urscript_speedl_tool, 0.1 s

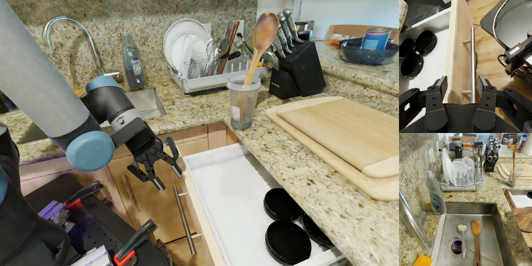R -101 367 362, 55 71 -43, -84 46 -30, 46. Camera 509, -3 54 84, 100 6 0

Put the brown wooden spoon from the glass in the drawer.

speedl(in_tool([-0.024, -0.106, -0.019, -0.10, -0.50, -0.46]), a=5)
rq_move(117)
